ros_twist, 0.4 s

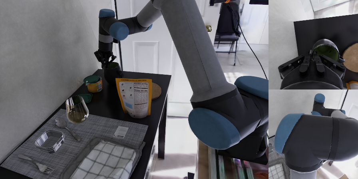R 661 -324 102, 20 1 -98, -98 0 -20, 7. Camera 173 506 536, 30 -79 -54, -94 -32 -6

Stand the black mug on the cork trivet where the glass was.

twist: {linear: {x: 0.001, y: 0.001, z: 0.022}, angular: {x: 0.00, y: 0.00, z: 0.00}}
gripper: {position: 0.000}
